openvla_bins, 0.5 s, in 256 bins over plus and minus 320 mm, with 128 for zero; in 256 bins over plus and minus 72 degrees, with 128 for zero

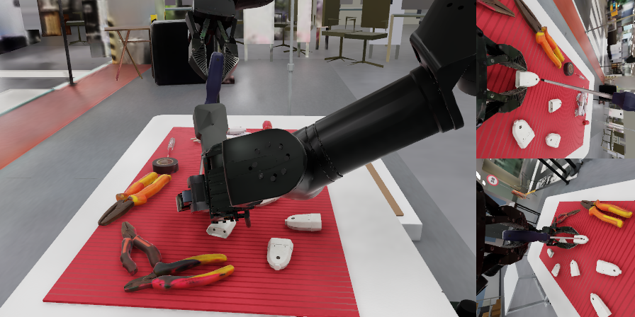R -42 -149 784, 6 90 -42, 96 7 28, 26. L -68 84 826, -22 22 95, 97 -10 24, 37. Camera 395, 0 -93 -36

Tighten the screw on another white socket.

128 131 129 128 128 128 0 128 128 128 128 128 128 72
